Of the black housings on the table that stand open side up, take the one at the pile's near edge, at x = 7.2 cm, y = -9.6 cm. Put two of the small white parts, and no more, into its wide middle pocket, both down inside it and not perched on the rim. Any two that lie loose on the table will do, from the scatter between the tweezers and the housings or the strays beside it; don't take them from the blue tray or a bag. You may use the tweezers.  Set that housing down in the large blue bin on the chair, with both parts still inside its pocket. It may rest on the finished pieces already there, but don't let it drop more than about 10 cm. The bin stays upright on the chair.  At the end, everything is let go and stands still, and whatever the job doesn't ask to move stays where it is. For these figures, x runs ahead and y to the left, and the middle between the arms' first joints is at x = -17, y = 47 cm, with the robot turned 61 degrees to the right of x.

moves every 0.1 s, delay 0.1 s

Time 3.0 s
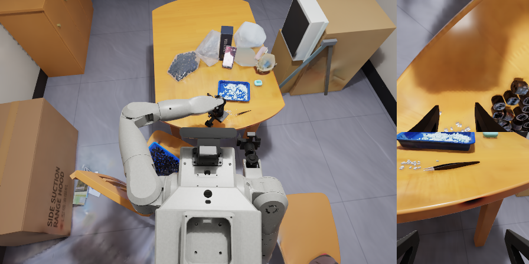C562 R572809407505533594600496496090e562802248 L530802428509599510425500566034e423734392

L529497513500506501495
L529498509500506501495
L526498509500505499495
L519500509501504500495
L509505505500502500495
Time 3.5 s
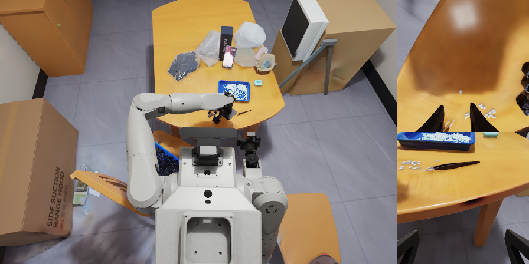C562 R572809407505533594600496496090e562802248 L543803432510599508432500573025e436723397

L503508502500501500495
L501509500500500500495
L500509499499499500495
L501508498
L501507499
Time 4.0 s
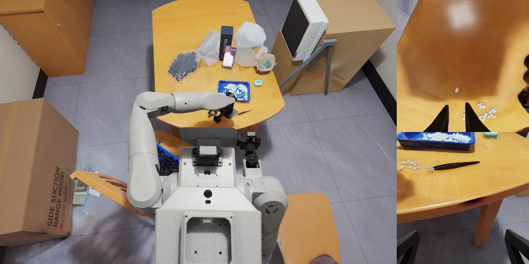C562 R572809407505533594600496496090e562802248 L544805434508599509432499574016e439722398

L501507498e499510498
L500508498e498511498
L501508497
L500504500
hold
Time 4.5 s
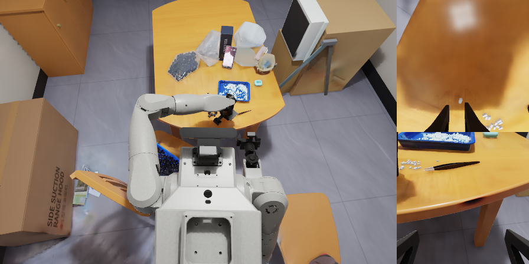C562 R572809407505533594600496496090e562802248 L544809434509599509432500573015e439726398

hold
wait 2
L499504500
L499508500
L499509500
L499508499
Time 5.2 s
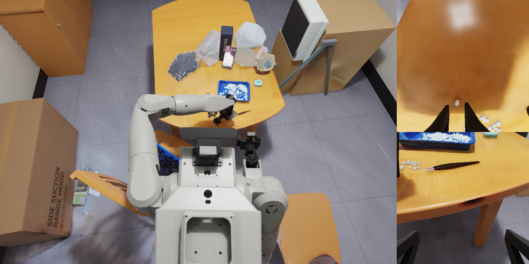C562 R572809407505533594600496496090e562802248 L544810434509599509432499574015e439726397

L499504499
L500502499
L500501499500500500495
L500501500500500500495
L500501500500500500495
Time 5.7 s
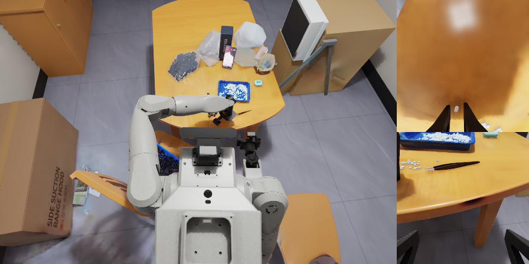C562 R572809407505533594600496496090e562802248 L543811434509599509432499574012e439727397

L500501499500500499495
L500501499500500499495
hold
hold
hold
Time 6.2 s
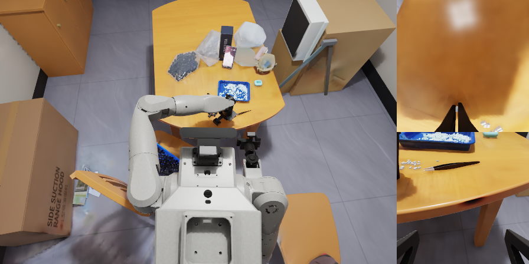C562 R572809407505533594600496496090e562802248 L544811434509599509432499574003e439727397

L500497500
L500493500
L499487501
L499483501
L498487502
L499490505
L499495504
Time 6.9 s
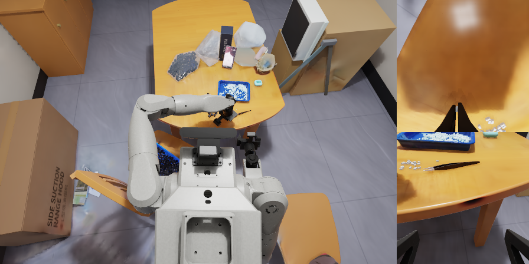C562 R572809407505533594600496496090e562802248 L544809433510599508432501573003e439726397

L499497502
L499497501
L499498502
L499498501
L499498501
L499498501
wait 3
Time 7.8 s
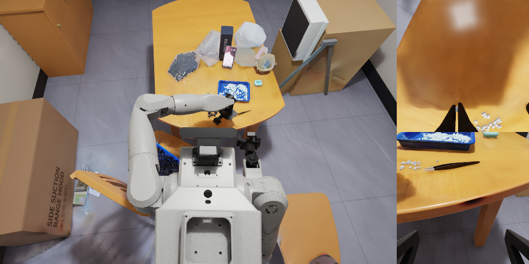C562 R572809407505533594600496496090e562802248 L544808433510599508432501573003e438725398

hold
L500493500
L498485501
L496484504500496500500
L494487507500492501500
L493494506499486500500
L493498504499483500500e494517496
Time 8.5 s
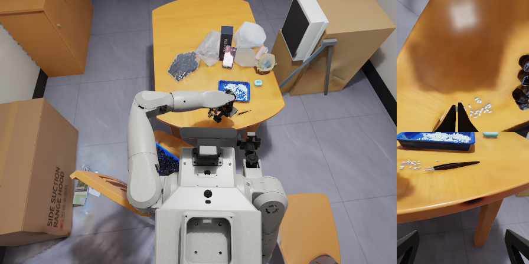C562 R572809407505533594600496496090e562802248 L543801435509599508427501568003e437721398

L493499505499481500500e493526494
L494504502497480499500
L492511499496480500500
L492506503498481500500e497525494
L493503505499481500500e496530492
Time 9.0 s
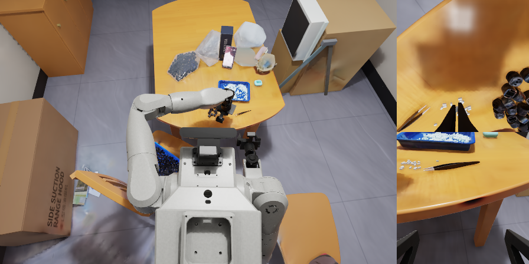C562 R572809407505533594600496496090e562802248 L540800437505599509409501542003e436726397

L494506503497479498500
L490512500496480500500
L491508502497481500500
L492503505498480500500e499518495
L494501505498480500500e500517495
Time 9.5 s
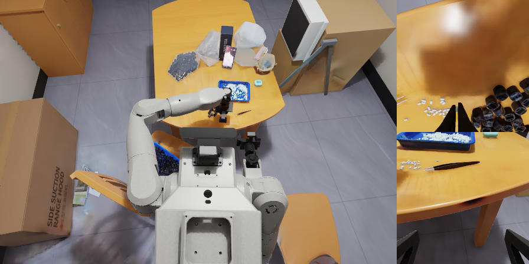C562 R572809407505533594600496496090e562802248 L536801438503600507400503509003e434735395

L494503505498480499500
L492509501498481501500
L492507502498481500500
L493504504498480500500
L493501505498480500500
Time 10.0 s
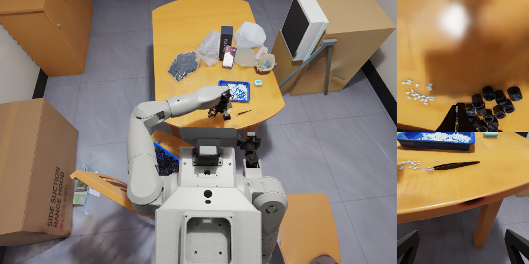C562 R572809407505533594600496496090e562802248 L534800441502600506403503475003e434739393

L492502505498480500500
L493504503498481499500e498496501
L492505504498481500500e498494501
L491503506498481501500
L492499508499480500500
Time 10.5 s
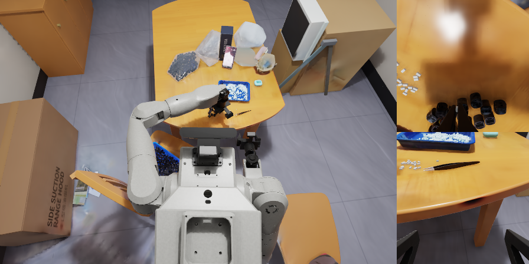C562 R572809407505533594600496496090e562802248 L530802442500600502417501445003e433739393

L494499506499480499500
L493503504498480500500
L492507504498485501500e499497501
L494510503499491500500e499496501
L495509502500495501500
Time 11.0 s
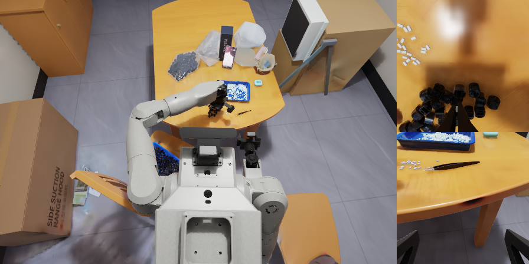C562 R572809407505533594600496496090e562802248 L528801445500600499437500423003e433739393

L497507503500497500500
L499507502
L500507501
L500507501
L500507501
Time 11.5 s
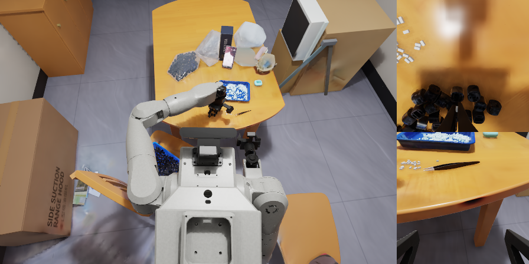C562 R572809407505533594600496496090e562802248 L526804446500600500439500420003e433739393

L500506500
L501505498
L501504499
L501503499
L501503499
L501503499
L500503500
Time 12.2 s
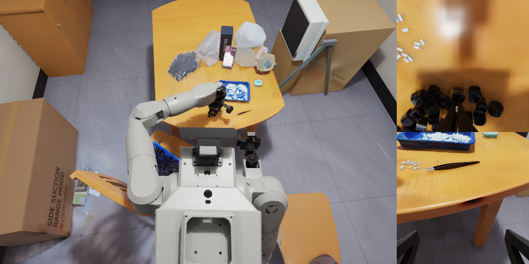C562 R572809407505533594600496496090e562802248 L526805446500600500440500420003e433739393

L500502500
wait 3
L501502500
L500504500
L501505499
L501506499
